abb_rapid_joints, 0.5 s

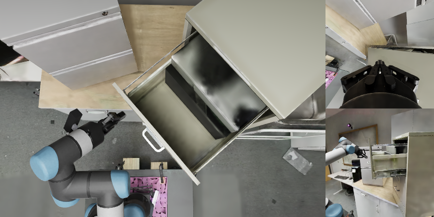R joints -179 -114 97 -112 -125 305, 406 3 571, 53 -55 -65, 44 -47 76, 1. Camera 290 -143 1414, 17 0 -99, 0 -100 0
MoveAbsJ [-178.6,-114.1,97.2,-111.7,-124.5,305.3], vmax, fine, tool0;
g_MoveTo 1.3;

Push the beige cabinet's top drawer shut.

MoveAbsJ [-185.5,-112.3,94.6,-112.6,-122.6,302.3], vmax, fine, tool0;
g_MoveTo 0.0;
